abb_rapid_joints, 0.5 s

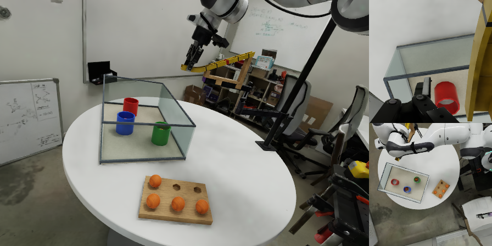R joints -15 67 -10 -38 21 109 -71, 793 -222 262, 13 16 -98, -73 68 2, 65. Camera 342 450 397, 45 -78 -44, -77 -58 25
MoveAbsJ [-14.9,66.6,-10.3,-38.4,21.2,108.8,-71.3], vmax, fine, tool0;
g_MoveTo 64.7;

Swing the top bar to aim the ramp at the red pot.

MoveAbsJ [-16.5,70.4,-8.7,-32.0,19.3,107.1,-70.6], vmax, fine, tool0;
g_MoveTo 64.1;
